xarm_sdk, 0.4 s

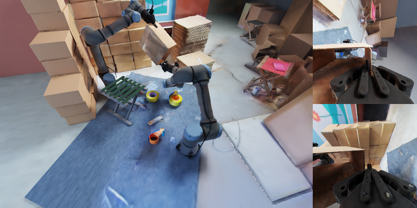R 450 196 278, -1 100 0, -1 0 -100, 0. L 454 256 616, 0 -88 -47, 0 -47 88, 3. Camera -573 -646 1034, 53 46 -71, 66 -75 0
right.set_servo_cartesian([450.5, 196.1, 277.8, -90.0, 0.3, 0.4])
right.set_gripper_position(3)
left.set_servo_cartesian([454.4, 256.2, 616.2, 118.3, 0.1, -0.1])
left.set_gripper_position(31)

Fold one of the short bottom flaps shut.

right.set_servo_cartesian([451.1, 186.8, 302.5, -89.8, 0.1, 0.4])
right.set_gripper_position(0)
left.set_servo_cartesian([454.3, 263.5, 597.4, 118.2, 0.1, 0.0])
left.set_gripper_position(0)
